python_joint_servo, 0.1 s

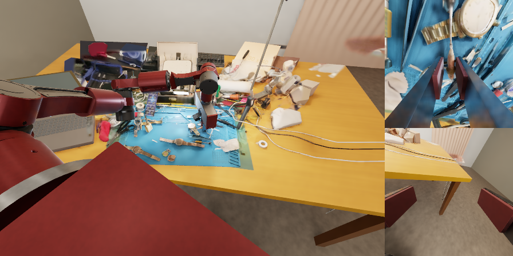R joints 74 -67 -79 -127 18 43 -8, 428 -425 89, 94 -1 -33, 9 -95 29, 92. L joints -136 -69 151 -91 -49 98 162, 570 329 20, 0 0 -100, 61 79 0, 16. Torso joints 502. Base. Head 37 49. Camera 81 35 656, 53 39 -75, 60 -80 0
right.servo_j([1.299, -1.161, -1.385, -2.221, 0.308, 0.743, -0.140])
right.gripper.move(0.092)
left.servo_j([-2.367, -1.200, 2.633, -1.581, -0.857, 1.702, 2.824])
left.gripper.move(0.016)
torso.move(0.502)
base.move(0.000, 0.000, 0.000)
head.move(0.649, 0.851)

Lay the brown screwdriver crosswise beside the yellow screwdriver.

left.servo_j([-2.364, -1.200, 2.633, -1.578, -0.854, 1.698, 2.827])
left.gripper.move(0.014)
base.move(0.000, 0.000, -0.001)
head.move(0.647, 0.849)
